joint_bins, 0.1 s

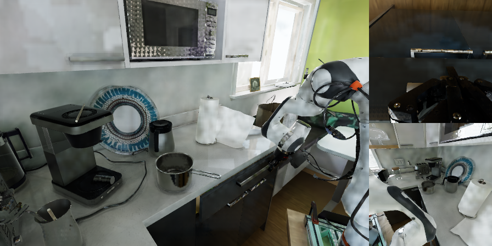R joints -50 19 -11 -137 60 164 -90, 243 -477 -87, 28 -15 -95, 46 89 -1, 0. Camera 327 536 547, 40 -85 -36, -91 -42 0

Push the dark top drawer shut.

128 129 128 129 127 128 129 0
